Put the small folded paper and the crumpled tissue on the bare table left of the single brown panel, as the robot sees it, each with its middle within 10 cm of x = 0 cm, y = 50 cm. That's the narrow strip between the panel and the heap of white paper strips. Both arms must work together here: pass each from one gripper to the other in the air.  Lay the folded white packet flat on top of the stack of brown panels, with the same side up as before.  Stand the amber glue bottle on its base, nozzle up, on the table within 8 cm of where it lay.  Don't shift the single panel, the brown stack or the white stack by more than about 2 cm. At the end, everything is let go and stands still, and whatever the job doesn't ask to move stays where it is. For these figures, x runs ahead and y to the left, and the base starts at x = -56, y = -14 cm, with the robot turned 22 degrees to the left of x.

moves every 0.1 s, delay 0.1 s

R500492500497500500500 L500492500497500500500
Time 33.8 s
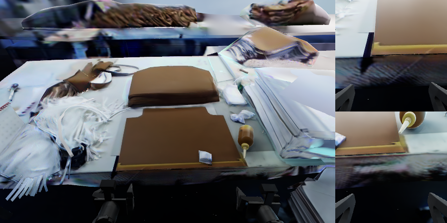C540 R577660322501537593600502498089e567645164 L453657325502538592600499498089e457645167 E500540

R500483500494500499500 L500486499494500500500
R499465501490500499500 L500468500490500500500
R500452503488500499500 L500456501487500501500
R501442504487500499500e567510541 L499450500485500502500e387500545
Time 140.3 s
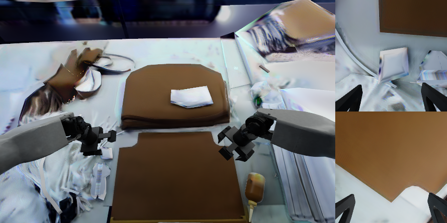C558 R566673307482598492435494576089e662584254 L427683316510599501510500400070e365576238 E500558

R525502467500492498500
R523504474499496497500
R522502479501496497500
R522499478502494498500
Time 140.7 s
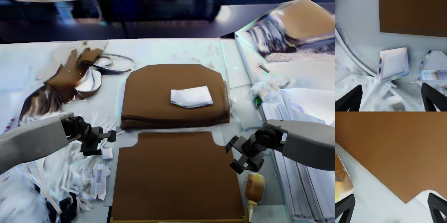C558 R573674297485598490429496570089e667582245 L427683316510599501510500400071e365576238 E500558

R525499470501492498500
R523501477500496497500e511492475
R521501478501496497500e510492475
R521501474501493498500
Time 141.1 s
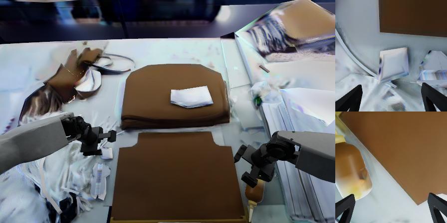C558 R580674289489599492422496563089e671578237 L427683316510599501510500400071e365576238 E500558

R524502463499492498500
R523501477500496497500
R520504483501496497500
R516507484502494498500
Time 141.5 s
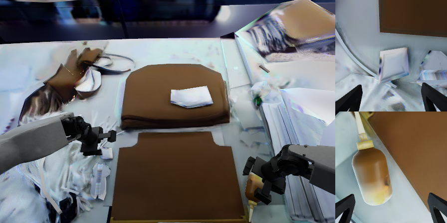C558 R587675279492599491417498555089e673574229 L427683316510599501510500400071e365576238 E500558

R515508482501494498500
R516507482500495498500
R512504489500496498500
R508505494
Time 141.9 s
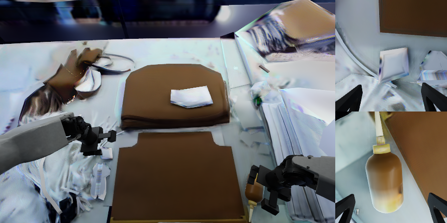C558 R591679272494599491412500548089e674573226 L427683315510599501510500400071e365576238 E500558

R504506499501498499500e499505495
R503507500e499506496
R503509497500498499500
R503511494
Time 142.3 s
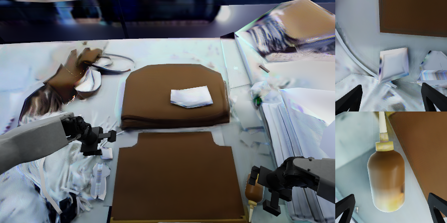C558 R592681272496600493411499546089e674573225 L427683315510599501510500400071e365576238 E500558

R501509496499498499500
R501506501
R501502502
hold
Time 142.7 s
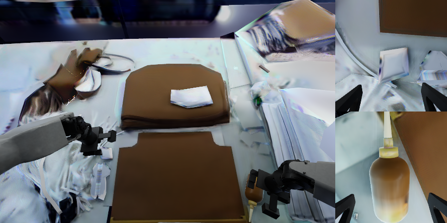C558 R592684271496600491410501544089e674575225 L427683315510599501510500400071e365576238 E500558

R502499501
R502500501
R502499501
R502499501
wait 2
R502508502501498500500
R504517503501496500500
R504523501
R499521497
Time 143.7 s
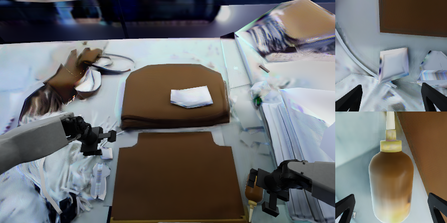C558 R595689273497600493409501541089e673577226 L427683315510599501510500400071e365576238 E500558

R497517498
R497513498
R498511499
R499509498
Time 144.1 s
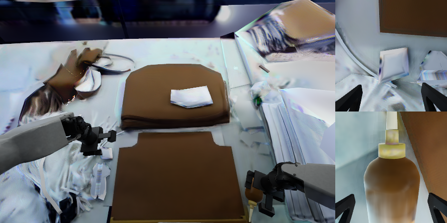C558 R594694272497600492409500541089e672580227 L427683315510599501510500400071e365576238 E500558

R499508498
R499508498e498507497
R498508499e498507497
R498509495
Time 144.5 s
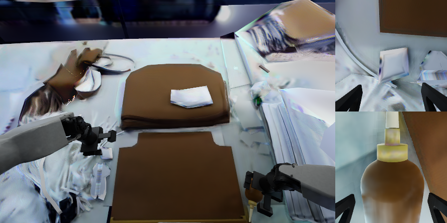C558 R594697274497600493409500541089e671582227 L427683315510599501510500400071e365576238 E500558

R498507493499500501460
R499502497500500501460
R499500499500500500460
R500499499500500500460
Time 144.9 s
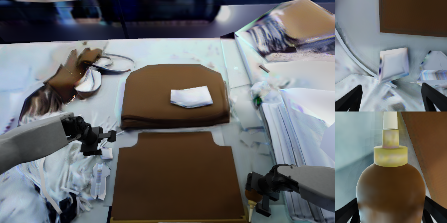C558 R594699272496600493409499541066e671583227 L427683315510599501510500400071e365576238 E500558

R499499499500499500460
R500499499499499500460
R500500499
hold
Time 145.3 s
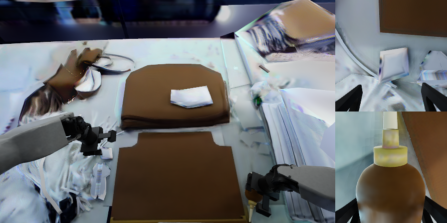C558 R594699272496600493409499541066e671583227 L427683315510599501510500400071e365576238 E500558

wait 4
R499490499501503502490
R499481499502506505490
R496470499503510509490
R496463502504512510490
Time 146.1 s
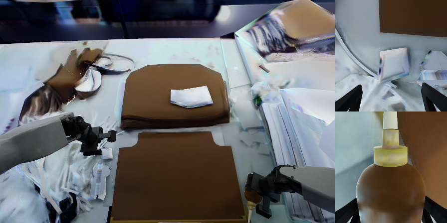C558 R592694271489599494412493546066e672579224 L427683315510599501510500400071e365576238 E500558

R496471504505514511490
R496481502505514512490
R496489500504515512490
R495490499504515512490
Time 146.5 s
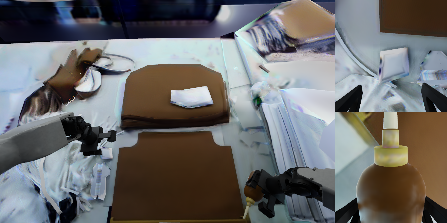C558 R588686273471596505425474561066e675571219 L427683315510599501510500400071e365576238 E500558

R493490501505514512490
R492490501504514512490
R491491501504514512490
R490491501505514512490
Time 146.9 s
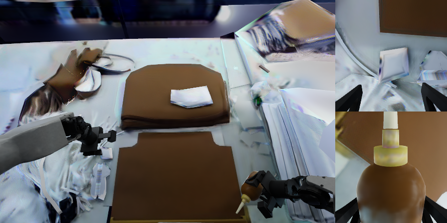C558 R584683274456588518445458572066e676567215 L427683315510599501510500400071e365576238 E500558

R490491500504514512490
R489491500504514513490
R489491502505514513490
R489491502504514512490
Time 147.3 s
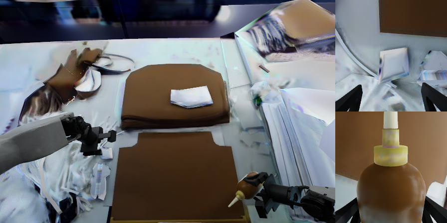C558 R579680274446577533469444577066e677566213 L427683315510599501510500400071e365576238 E500558

R489492501504514512490
R488491502505513513490
R487491501505513513490
R486491501504513513490
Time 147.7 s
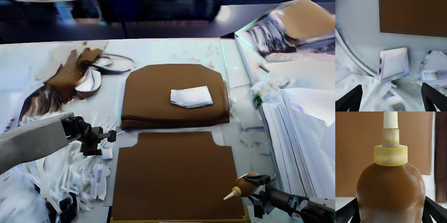C558 R575678275442565549494436577066e676567212 L427683315510599501510500400071e365576238 E500558

R485491501504514514490
R486492501504514514490
R486492501504513514490
R487493501505513513490
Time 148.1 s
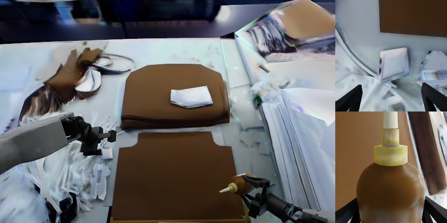C558 R571676276442552563518433572066e675572212 L427683315510599501510500400071e365576238 E500558

R489492502505513513490
R489493500504513514490
R490493500504513514490e492524493
R491494501505513514490e491526491
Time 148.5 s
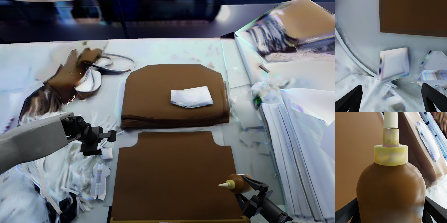C558 R568673277447537577544435562066e673581212 L427683315510599501510500400071e365576238 E500558

R494494500505516515490e490528489
R494497496505517517490e488531489
R494499494504515516490
R495499497504514515490
